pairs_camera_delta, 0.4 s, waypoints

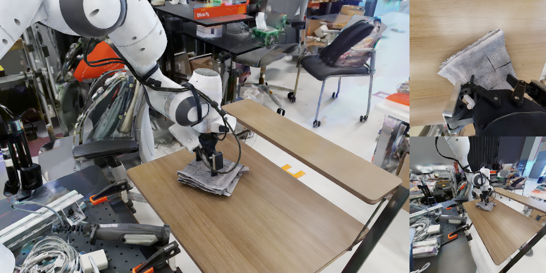R 6 108 1093, 0 83 56, -56 -47 69, 90. Camera 686, 0 -85 -53

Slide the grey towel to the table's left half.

position x=-10 y=-2 z=+13 rotation rx=-2.1 ry=+0.8 rz=+0.8 grip=-1
